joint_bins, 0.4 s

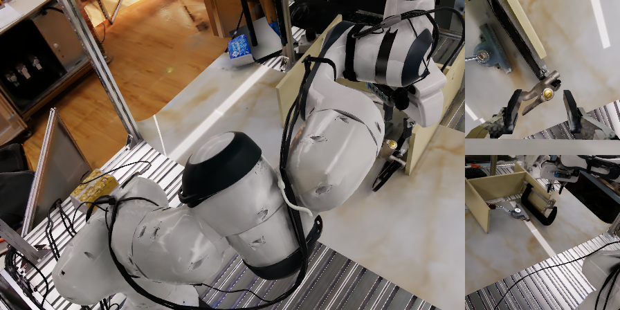R joints -81 59 82 -96 -60 99 81, 600 -250 222, -1 -1 -100, -44 -90 1, 56. Camera -80 -531 992, 40 54 -74, 63 -75 -20

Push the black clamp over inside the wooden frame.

128 131 129 130 123 128 110 186
